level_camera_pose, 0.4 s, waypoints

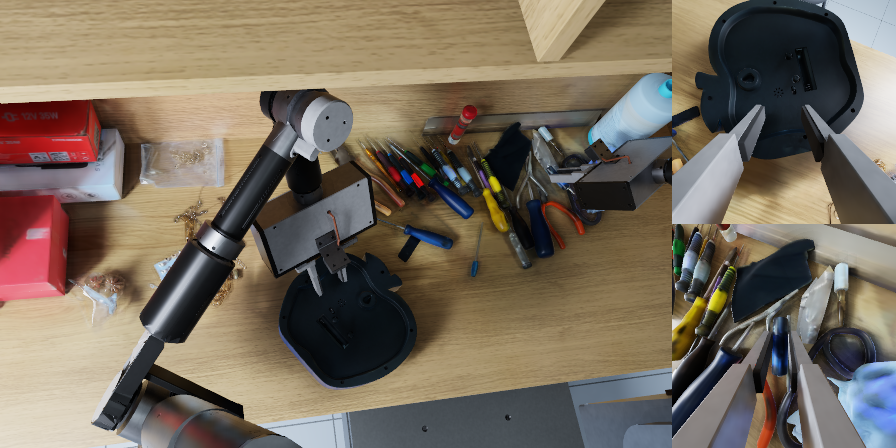R 466 763 398, -41 84 36, 78 12 61, 12. L 69 723 194, 25 87 -42, -86 0 -52, 32. Camera 804, 10 93 36, 99 -11 0
R616691349459584536578512561012 L517681298525587458414500448032

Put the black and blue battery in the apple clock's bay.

R616689350459584536578512561006 L517681298525587458414500448031
